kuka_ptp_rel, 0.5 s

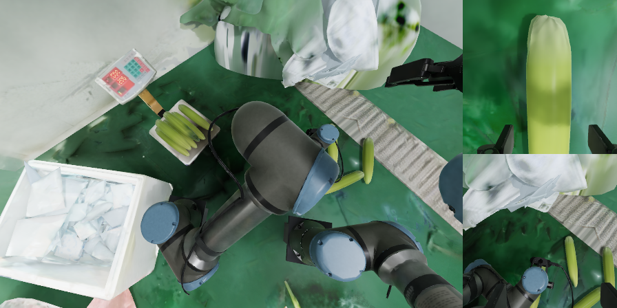R joints -72 -55 -110 -78 84 16, 377 -300 672, 48 2 -88, 1 -100 -2, 87. L joints -130 -143 -97 -32 90 -29, 390 -259 63, -1 0 -100, -21 -98 0, 72. Camera 77 4 1003, 28 12 -95, 16 -98 -8

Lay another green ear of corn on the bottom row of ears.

R: GRIP(87.6)
L: PTP_REL {A1 -0.01, A2 -3.25, A3 0.90, A4 2.36, A5 0.00, A6 -0.09}
L: GRIP(72.0)
